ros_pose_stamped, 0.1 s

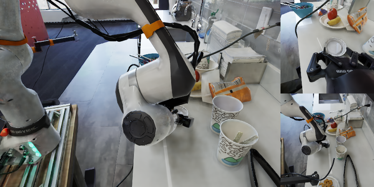R 514 -83 15, 52 64 -56, 78 -63 0, 86. Camera 292 -540 446, 17 82 -55, 97 -23 -4
pose: {position: {x: 0.5144, y: -0.0831, z: 0.0155}, orientation: {x: -0.796, y: -0.381, z: -0.424, w: 0.201}}
gripper: {position: 0.0860}

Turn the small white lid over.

pose: {position: {x: 0.5141, y: -0.0832, z: 0.0729}, orientation: {x: -0.783, y: -0.374, z: -0.448, w: 0.216}}
gripper: {position: 0.0469}
